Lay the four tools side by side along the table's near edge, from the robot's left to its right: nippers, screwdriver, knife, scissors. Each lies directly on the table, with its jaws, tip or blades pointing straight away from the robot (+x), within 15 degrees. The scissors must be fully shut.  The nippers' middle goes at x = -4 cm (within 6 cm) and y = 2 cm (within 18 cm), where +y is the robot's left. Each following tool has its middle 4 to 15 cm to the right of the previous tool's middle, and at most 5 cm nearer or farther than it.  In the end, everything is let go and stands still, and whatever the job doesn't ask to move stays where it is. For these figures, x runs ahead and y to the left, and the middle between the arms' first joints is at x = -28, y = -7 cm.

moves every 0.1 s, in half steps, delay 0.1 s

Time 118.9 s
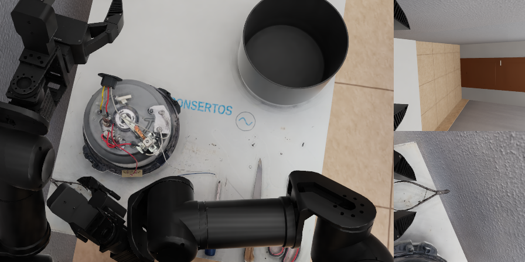C578 R440743268446574540560500580044e555686246 L457683352529527592595501470095e428709230

R544494483486518492490
R555490481486524491490
R559488476484526489490e516530468
R560488474484528489490e516530466
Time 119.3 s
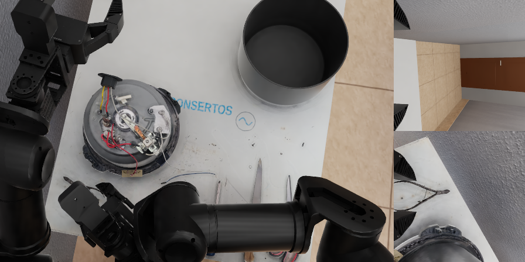C578 R450742265457581540571503570044e559689243 L457683352529527592595501470095e428709230

R560488474486530491490
R560488474488530490490
R560490474488530490490
R555490477488530492490
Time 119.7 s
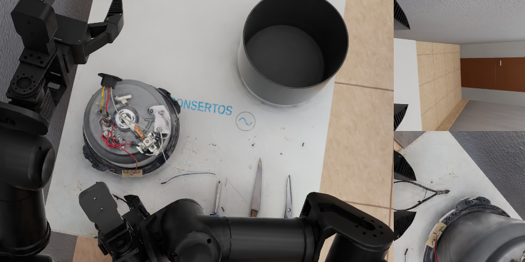C578 R463740260474588539585502552044e562692238 L457683352529527592595501470095e428709230

R553492479486532492490e527430566
R549494488489532494490e523404585
R549496499493532495490
R542500494491532498490
